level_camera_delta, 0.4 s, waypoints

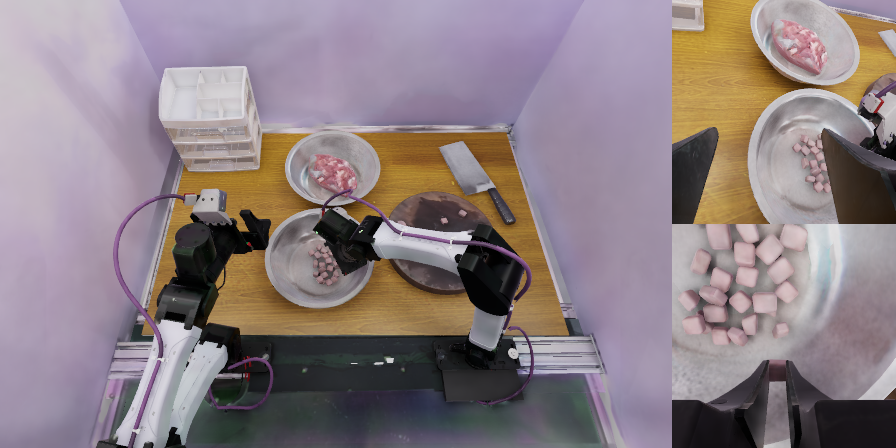R 31 901 389, -18 93 33, 87 -2 50, 13. L -195 717 417, 24 25 94, 94 -30 -16, 86. Camera 965, 0 87 50, 100 0 0

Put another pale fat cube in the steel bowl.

R482506511507503506487 L500500500500500500500
